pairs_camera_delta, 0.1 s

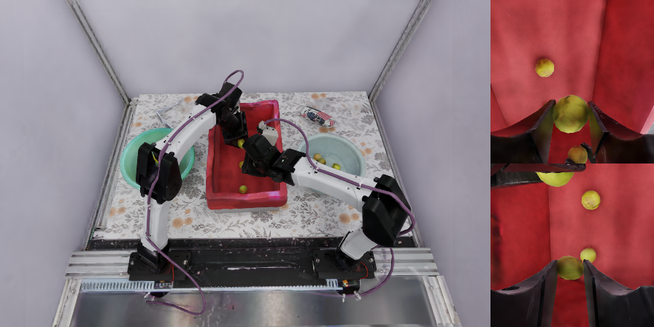R 10 10 910, -30 -18 94, 93 17 33, 30. L -9 -76 967, 36 22 90, 92 -22 -32, 36. Camera 956, -1 -50 -86

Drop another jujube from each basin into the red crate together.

R: position x=+1 y=+0 z=+0 rotation rx=-0.2 ry=+0.0 rz=-0.2 grip=-15 | L: position x=+0 y=+0 z=+0 rotation rx=+0.0 ry=+0.0 rz=+0.1 grip=-12
